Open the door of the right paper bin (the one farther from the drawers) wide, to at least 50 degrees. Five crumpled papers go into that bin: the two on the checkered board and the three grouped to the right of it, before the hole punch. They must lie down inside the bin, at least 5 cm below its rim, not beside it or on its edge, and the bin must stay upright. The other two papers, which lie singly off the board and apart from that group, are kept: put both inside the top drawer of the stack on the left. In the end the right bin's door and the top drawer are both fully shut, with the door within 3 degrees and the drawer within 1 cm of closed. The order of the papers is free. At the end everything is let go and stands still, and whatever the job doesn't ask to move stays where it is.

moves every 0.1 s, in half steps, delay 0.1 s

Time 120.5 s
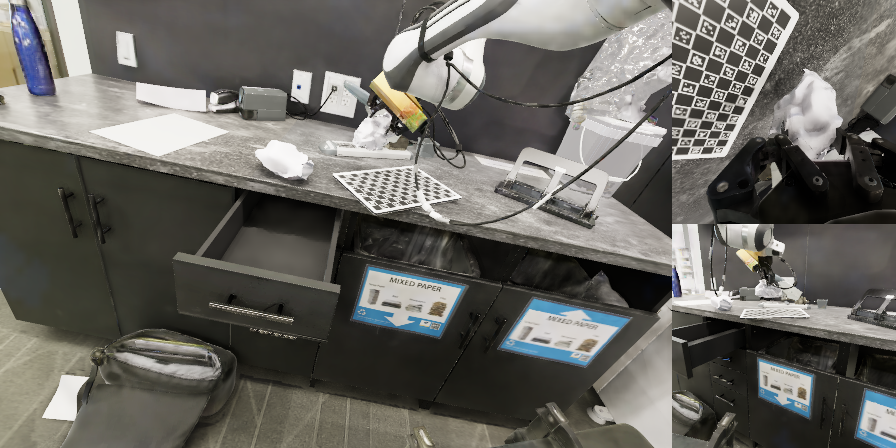C532 R538557467475579556421451536053e581477322

R496492491
R497498497
hold
R499504506
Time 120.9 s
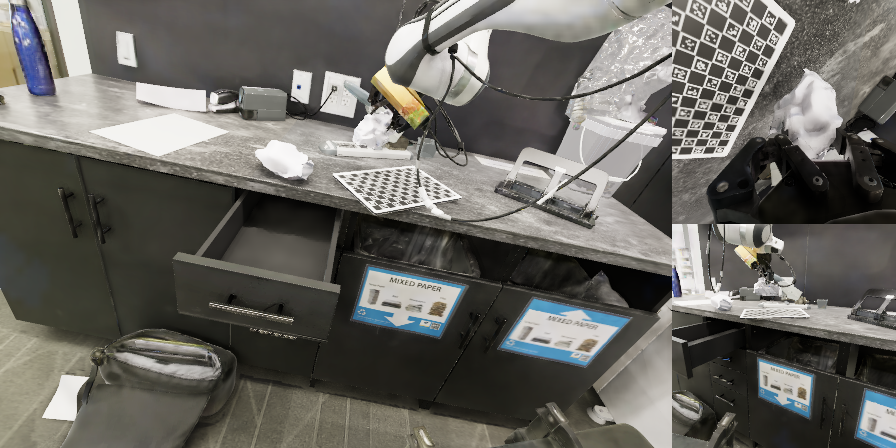C532 R537555465475580555421450536053e581475321

R501502506
R500502508
R498502508
R498502508
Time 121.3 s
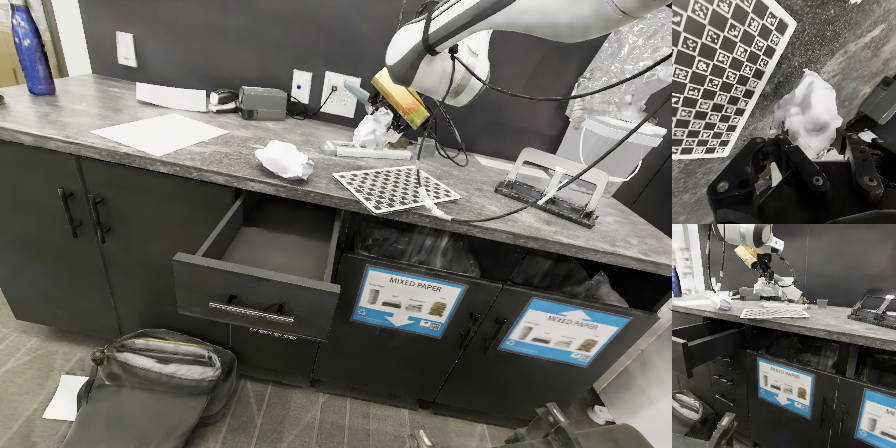C532 R538555465475580555421450536053e582475321

R498502508
R498502508
R498502508
R498500508
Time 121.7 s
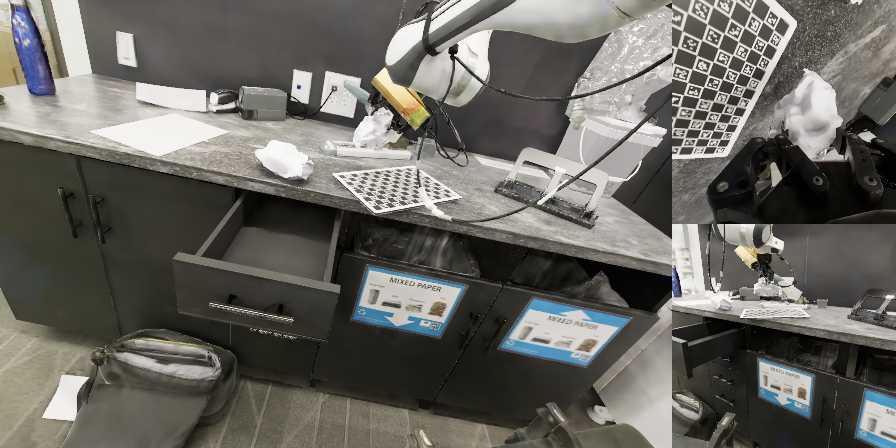C532 R538555465475580555421450535053e582475321

R498498508
R499498506
R499498504
hold
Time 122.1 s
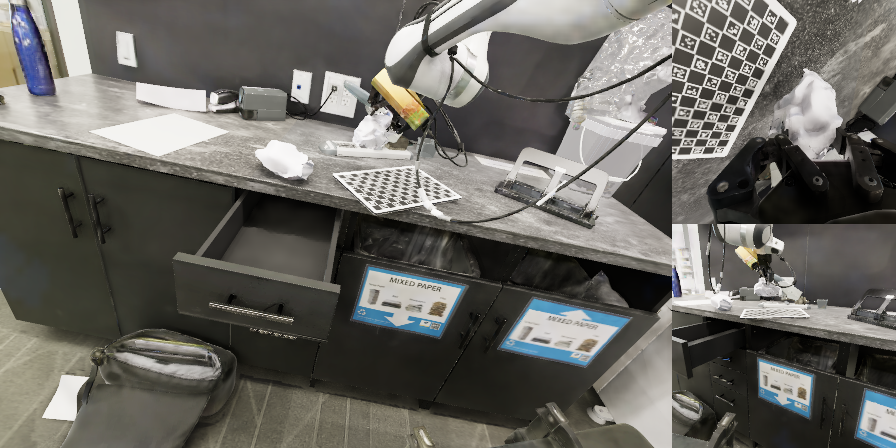C532 R538555466475579555421450535053e581476321

hold
hold
hold
R485504486
R472508473499498498490
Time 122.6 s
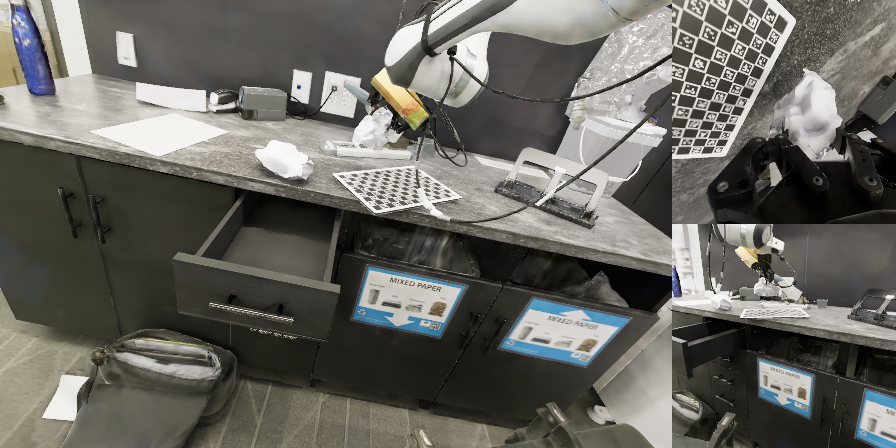C532 R538555466474579555421450535053e581476321

R445514439
R424520407495498495490
R418504381497500495490
R426482365498500493490
